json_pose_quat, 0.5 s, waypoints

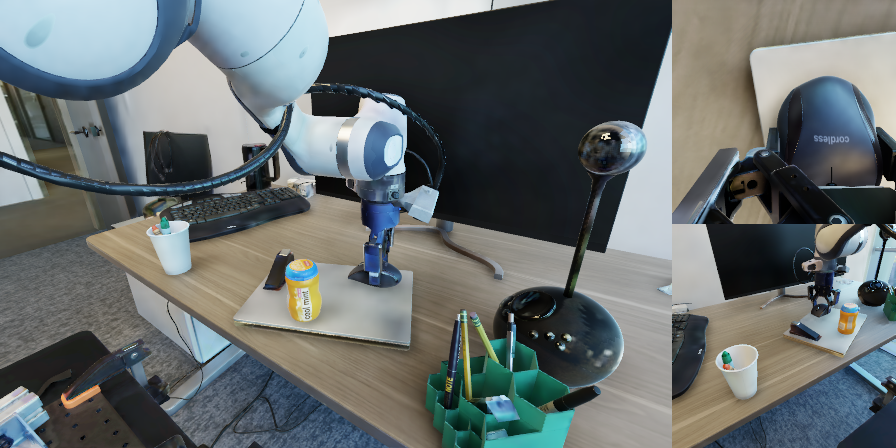R 760 -8 30, 0 0 -100, -94 -35 0, 68. Camera 258 -328 383, 70 61 -37, 64 -77 -3
{"arm": {"position": [0.760, -0.008, 0.030], "rotation": [0.002, 0.820, -0.572, -0.001], "gripper": 0.068}}

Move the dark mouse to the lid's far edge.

{"arm": {"position": [0.761, -0.009, 0.024], "rotation": [0.000, 0.820, -0.572, -0.001], "gripper": 0.079}}
